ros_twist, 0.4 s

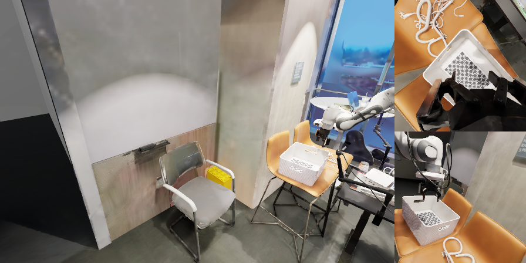R 575 77 211, 7 -15 -99, -78 61 -15, 82. Camera 144 1766 990, 69 -58 -42, -64 -76 0

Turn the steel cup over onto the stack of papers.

twist: {linear: {x: -0.055, y: -0.135, z: 0.010}, angular: {x: -0.01, y: 0.25, z: -0.68}}
gripper: {position: 0.082}
